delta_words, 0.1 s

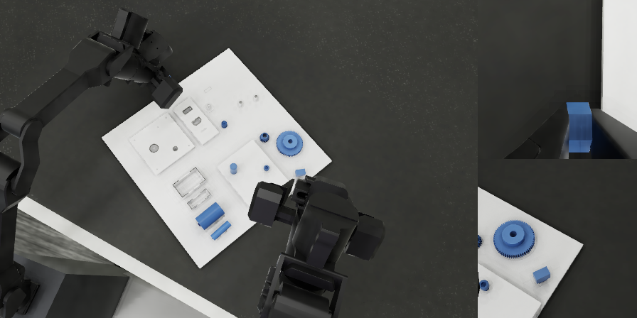R 123 625 132, 26 67 70, 94 -3 -33, 86. L -181 850 465, 36 87 32, 66 0 -75, 7. Camera 897, -1 96 29, 100 1 0

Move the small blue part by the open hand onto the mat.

L left 70 down 6 near 1 cw 1 close 7
